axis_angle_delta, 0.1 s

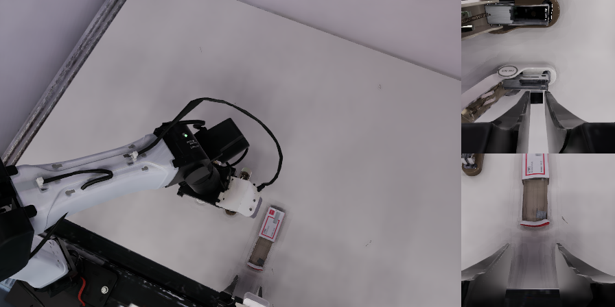R 120 -40 39, 94 0 -35, 0 -100 1, 45. L 262 121 48, -2 -25 -97, -100 0 2, 11. Camera 143 11 759, 29 12 -95, 40 -92 1

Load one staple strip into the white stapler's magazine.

right position: 0.0 0.0 0.0; gripper: 4.6
left position: 0.2 -0.5 -1.0; rotation: -0.24 -0.18 0.95 0.4; gripper: 0.0
